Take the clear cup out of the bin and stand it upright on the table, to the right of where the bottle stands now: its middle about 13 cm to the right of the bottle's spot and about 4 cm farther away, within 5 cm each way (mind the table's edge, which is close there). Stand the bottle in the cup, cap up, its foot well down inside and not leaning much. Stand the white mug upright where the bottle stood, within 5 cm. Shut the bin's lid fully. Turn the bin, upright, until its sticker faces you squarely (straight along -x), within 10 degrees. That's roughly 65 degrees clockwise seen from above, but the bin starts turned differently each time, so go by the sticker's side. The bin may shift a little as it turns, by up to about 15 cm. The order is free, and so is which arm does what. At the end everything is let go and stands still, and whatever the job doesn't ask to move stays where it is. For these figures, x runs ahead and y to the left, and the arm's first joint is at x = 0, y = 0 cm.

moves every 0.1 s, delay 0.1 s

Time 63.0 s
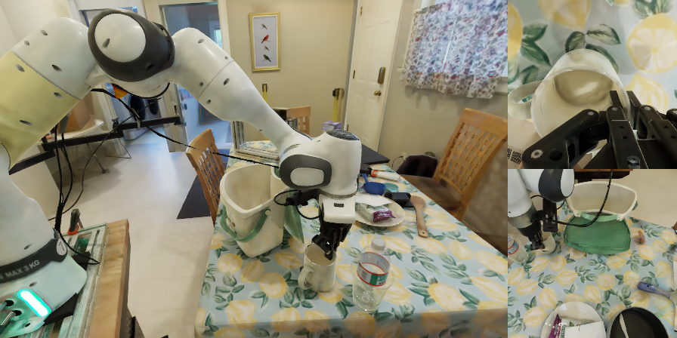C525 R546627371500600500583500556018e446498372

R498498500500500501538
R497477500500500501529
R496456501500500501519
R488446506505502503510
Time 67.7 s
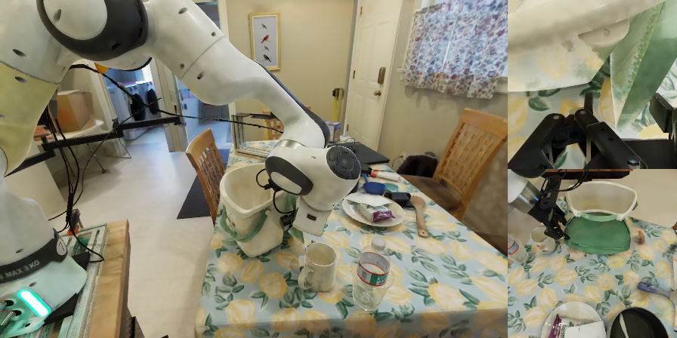C525 R527619397484583553588487546056e445488359

R537507515503480482500
R538503514504479482500
R537502513505478482500
R536499512507479482500
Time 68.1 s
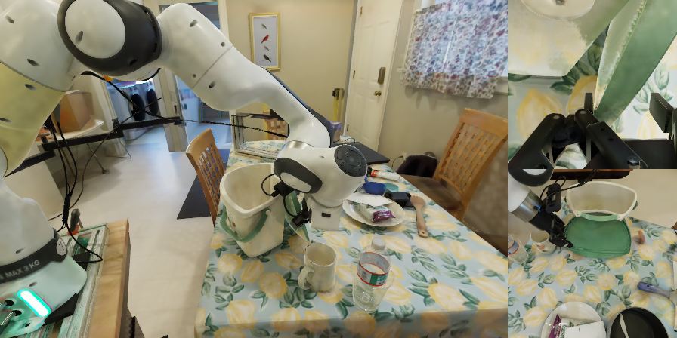C525 R536618402488582555573470561056e448493359

R534496512509479483500
R531492511512480483500
R529489511515481484500
R528485511517483484500
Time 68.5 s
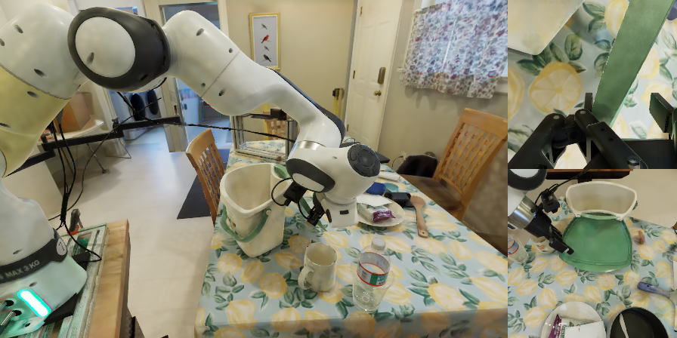C525 R543615405489578561556454569056e451497356

R528483512518484484500
R528480513518484483500
R527478514517484482500
R525476514517485481500
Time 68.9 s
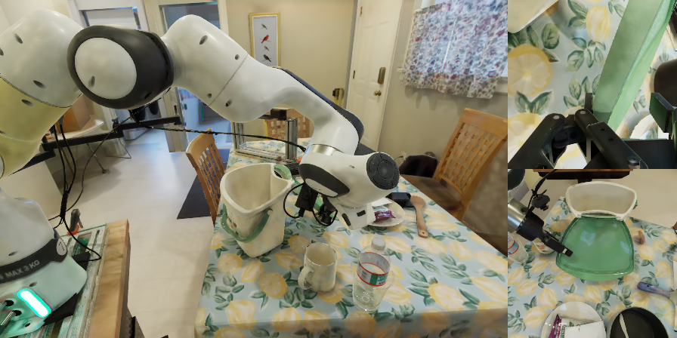C525 R549609408490568573537435566056e453501351

R523474513516485481500
R520472512516486480500
R518471510516486480500
R515469508516487479500
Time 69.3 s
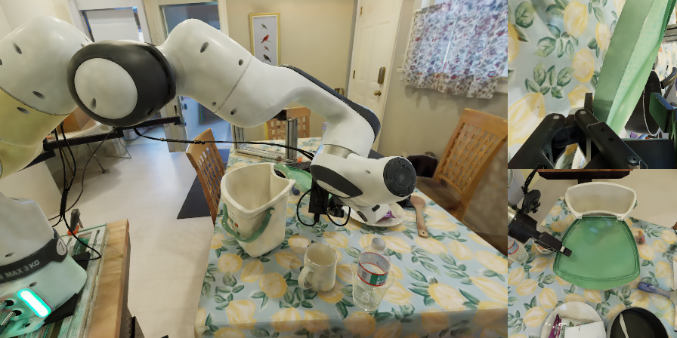C525 R554600411490558581513420559056e455504346

R513468506516487479500
R510466505515488478500
R507466503515488477500
R503465502514488477500
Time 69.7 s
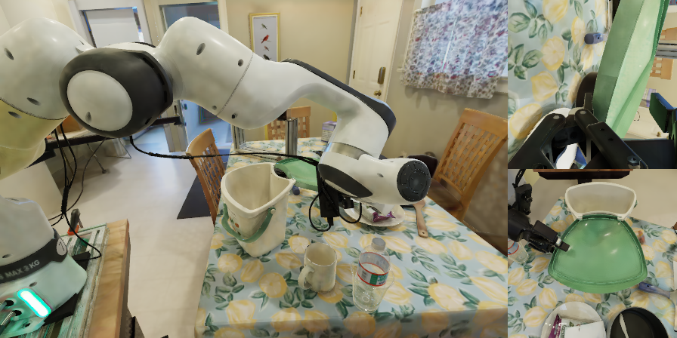C525 R556590412490547588488412546056e456505342

R500465501513488477500
R496464499512488477500
R493463498511487477500
R489462497511487476500
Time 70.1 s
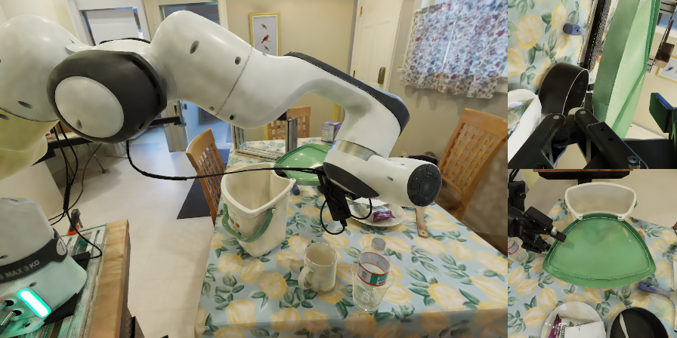C525 R556580412488537592463412531056e455504338

R486463496511487476500
R482464494511488476500
R478466493511488477500
R473468492511489477500
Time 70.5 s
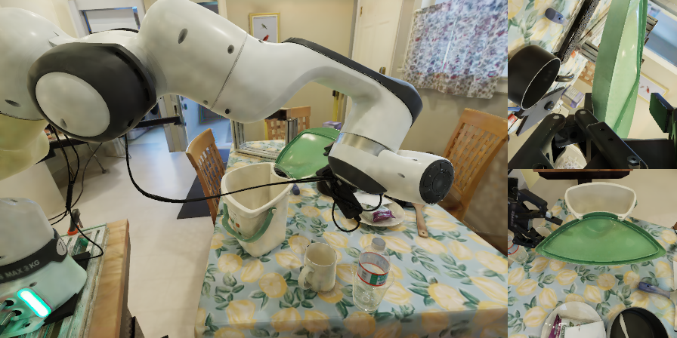C525 R553570410484530594440421515056e454502335

R470469491511489477500
R467471490511490477500
R465472489512490477500
R462474488512491477500
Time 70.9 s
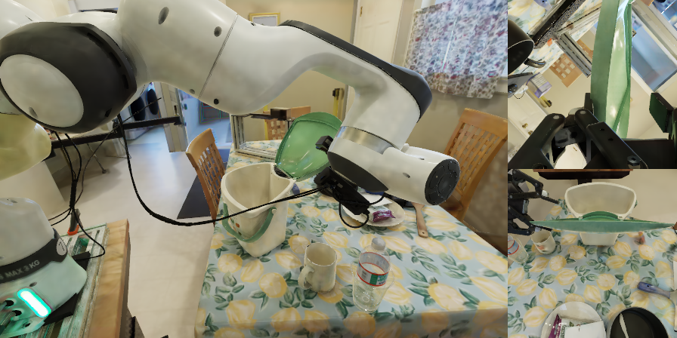C525 R546561407480522595422437498056e452497330

R460476488512492476500
R455478486511493476500
R451480485510494476500
R460486489506496482500
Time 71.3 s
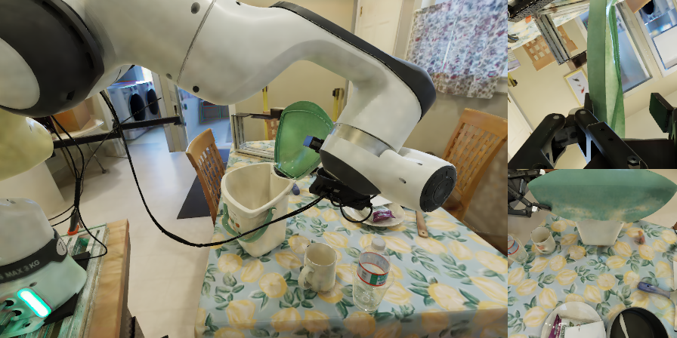C525 R537555402476515596410459484056e448490326

R461491489505497483500
R464495490504497484500
R465498490505497484500
R473499493503498489500
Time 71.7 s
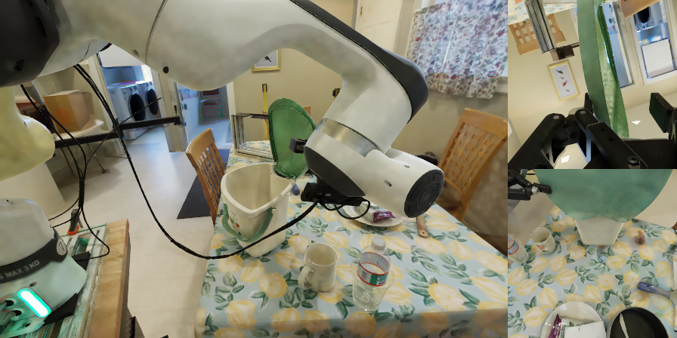C525 R529552398475512596406476478056e444484324

R477502493502499490500
R480505494501499491500
R481506494501499491500
R482506495501499492500
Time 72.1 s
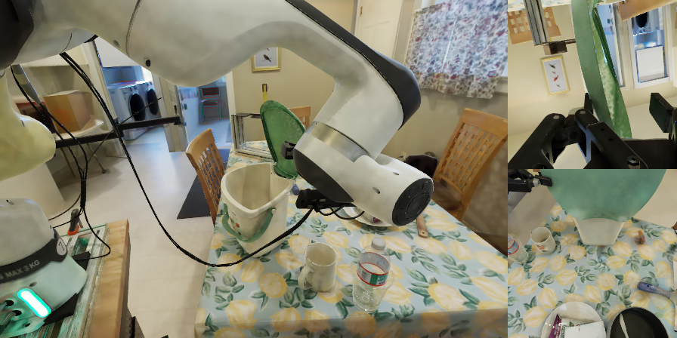C525 R525553396475511596404485476056e442482322

R483506495501499493500
R484506495500499493500
R484506495500499493500
R485506495500499494500
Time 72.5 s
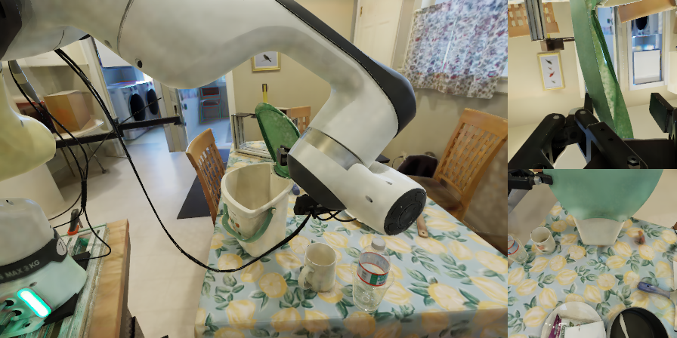C525 R522554395475511596403492476056e441481322

R487504497499499495500
R489503498498499497500
R490502499
R491502499
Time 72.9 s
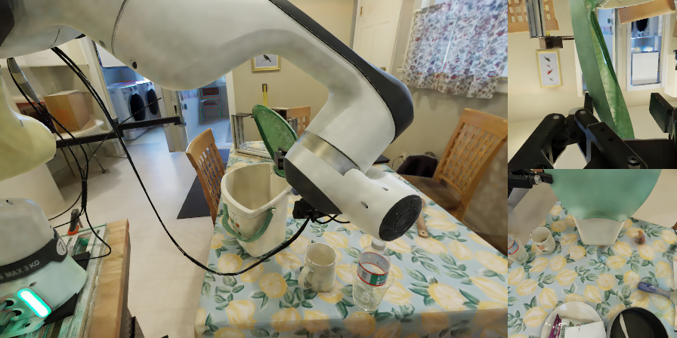C525 R521555394475510596403495475056e440480321

R491502499
R491503499
R492503499
R495503499
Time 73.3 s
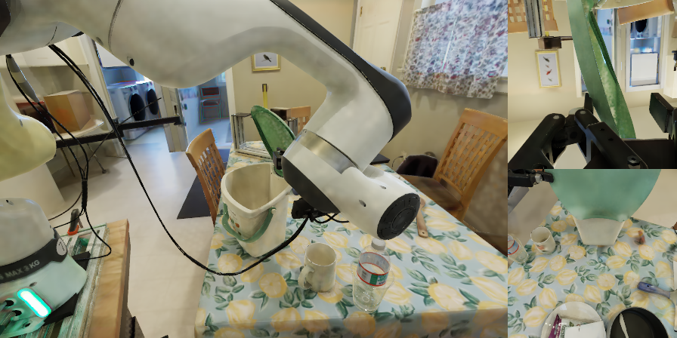C525 R520555394474511596403495475056e440479321

R498503500
R500503500
R502503500
R503503500
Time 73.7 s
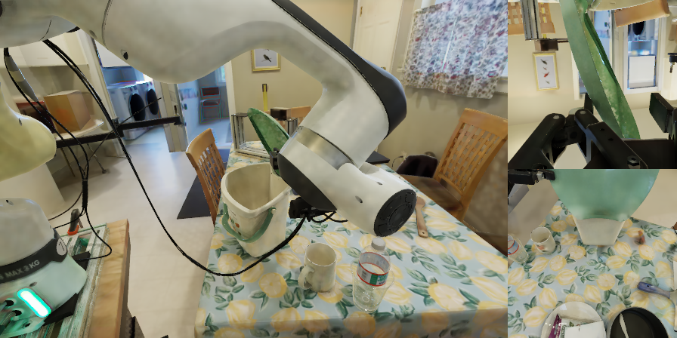C525 R518555394474512596404495474056e439478321

R503502501
R503501501
R502501501
hold
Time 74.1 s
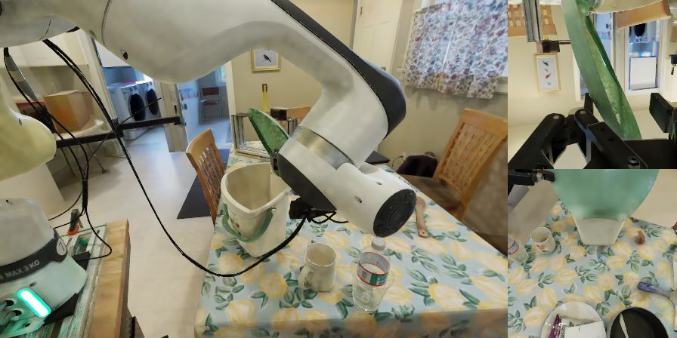C525 R519555394474513596403495475056e439478321

hold
hold
R494506502500499492528
R486512503500497484528
R476521499499496481525
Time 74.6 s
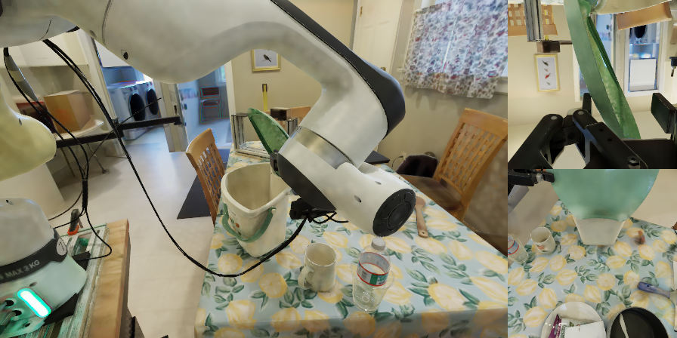C525 R518557394474514596403502474068e438478322

R468526495498496482515
R466530491498498486506
R466533487498499491500
R473534484498506495500
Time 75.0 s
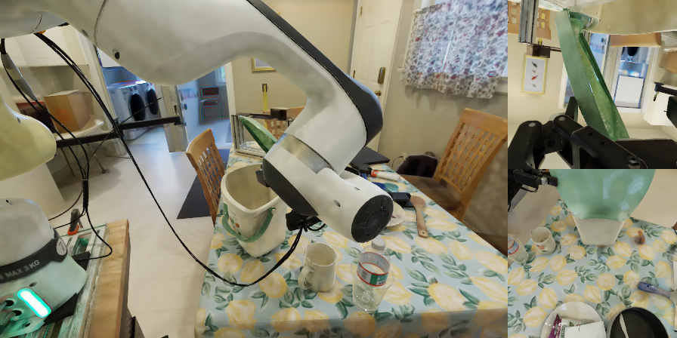C525 R510566393474520594406517470084e437476322

R480533482499513497500
R489529482500521498500
R494522482501526499500
R497518482501527500500
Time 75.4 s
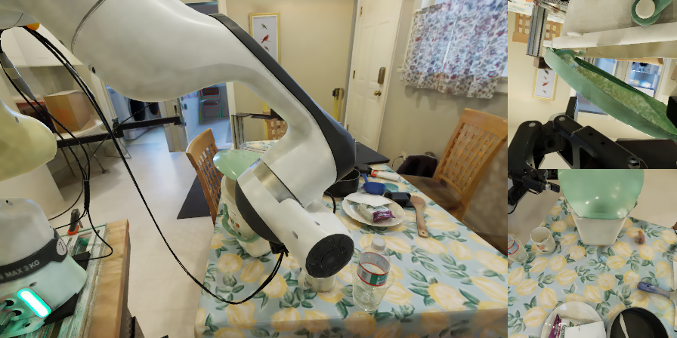C525 R506578388492521598403519488084e434473319

R498516483500526501500e479483494
R498513486500519501500e486490492
R498511489500511500500
R499507490501506500500
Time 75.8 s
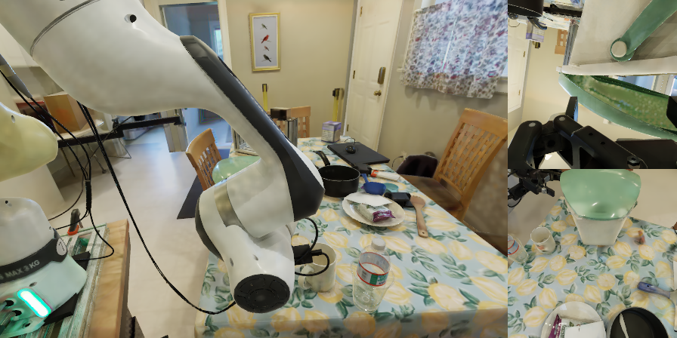C525 R505584384508522597402518504084e431472318

R502506490501504500500
R504508491501503500500
R504511492
R504511490
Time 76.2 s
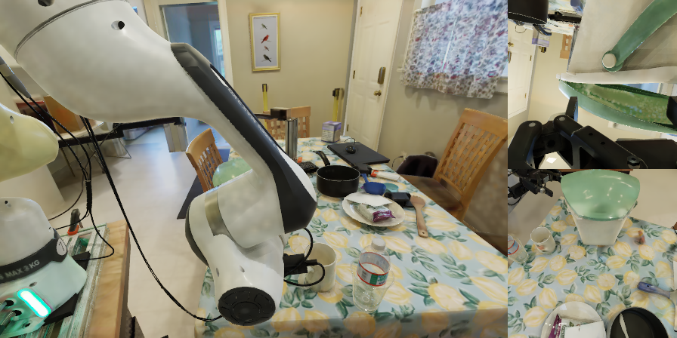C525 R504587381510523597402519506084e431472316

R503510488e505513483
R503506484e502511482
R503501480
R504497479503501500500
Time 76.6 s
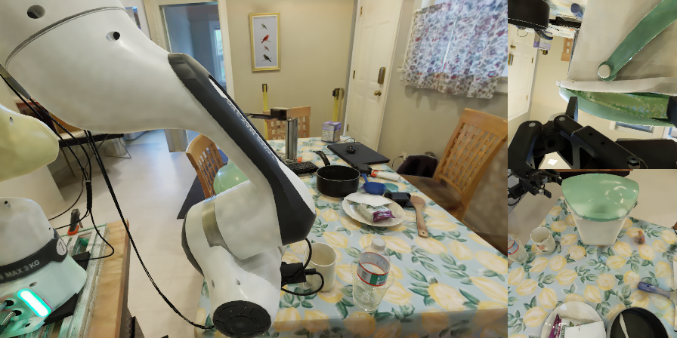C525 R503589377511524597402519507084e430473313

R504494479503500500500
R503479480504499500500
R502464481504499500500
R501445482504499501500
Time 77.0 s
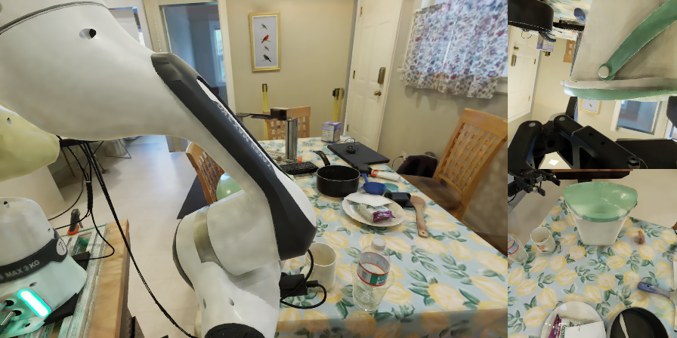C525 R503588371512523597402520507084e428471311

R500431482503499502500e464468510
R498422484e458463517
R494419485
R492440490501499503500
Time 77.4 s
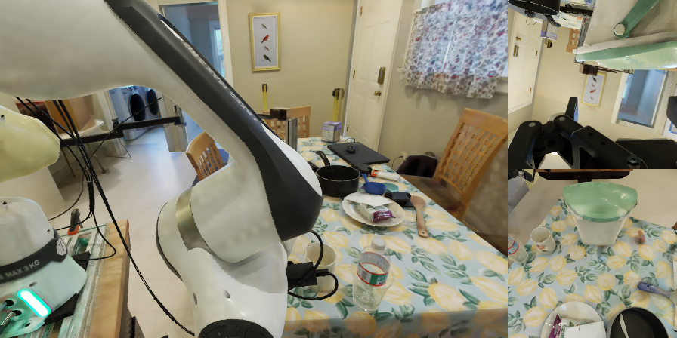C525 R506569365512521597403521508084e421465313

R490462495501499503500
R491481500501499503500
R492490502503499503500
R494493502503499504500
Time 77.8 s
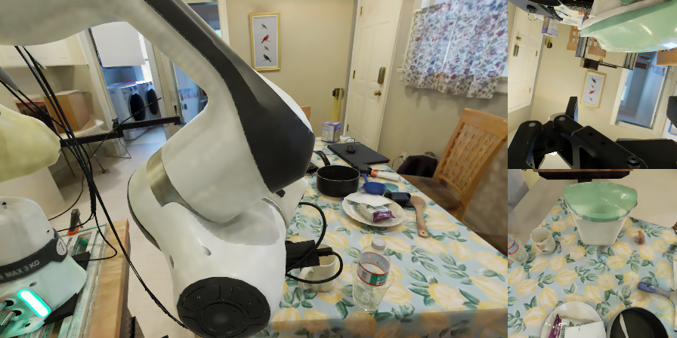C525 R504562364512523596403521507084e415460317

R496492500503500503500
R498492500503500502500
R500494499
R501495499
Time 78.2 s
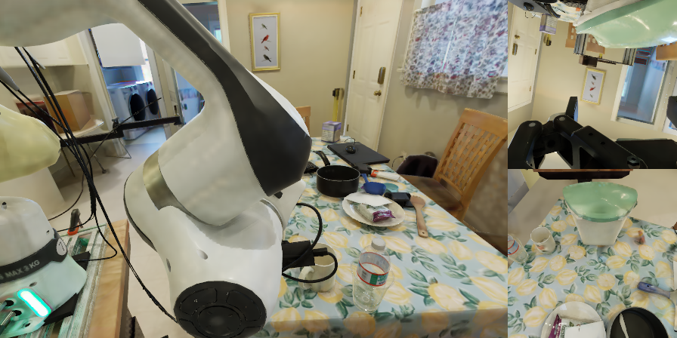C525 R503561364511521597402519507084e414460317

R501497500
R502498501
R502499501
R502499500
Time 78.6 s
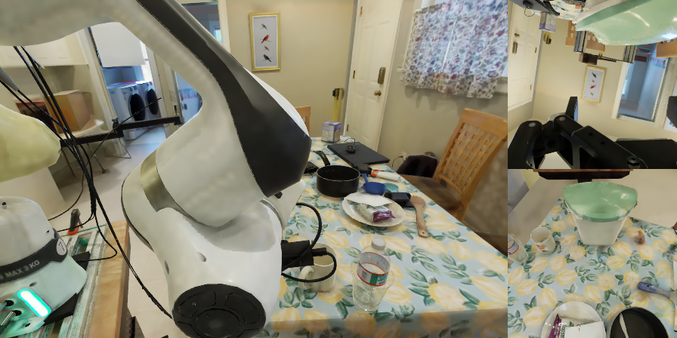C525 R503560364511521597402519507084e414460317

hold
hold
hold
hold
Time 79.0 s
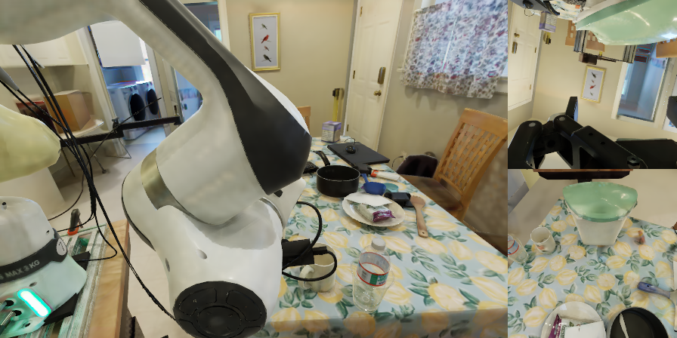C525 R503560364511521597402519507084e414460317

hold
hold
hold
hold
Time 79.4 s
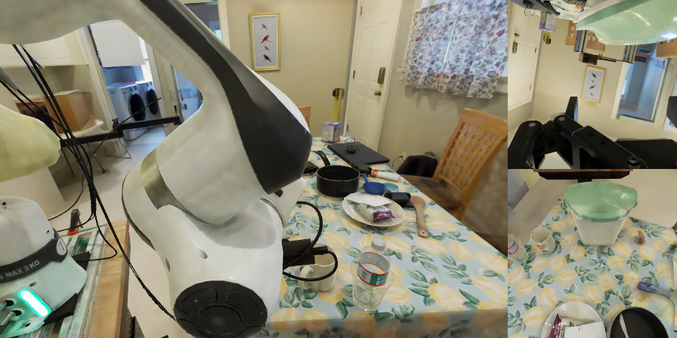C525 R503560364511521597402519507084e414460317

hold
hold
hold
hold
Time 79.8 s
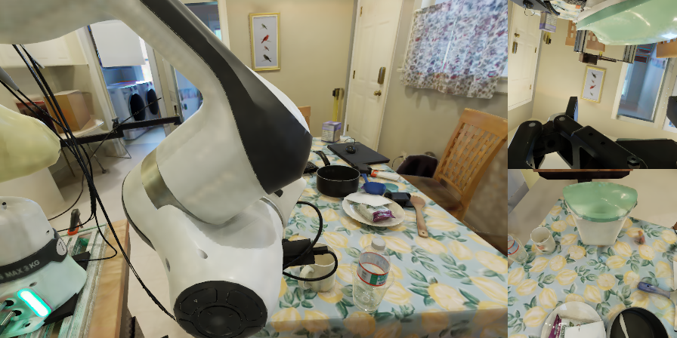C525 R503560364511521597402519507084e414460317

done
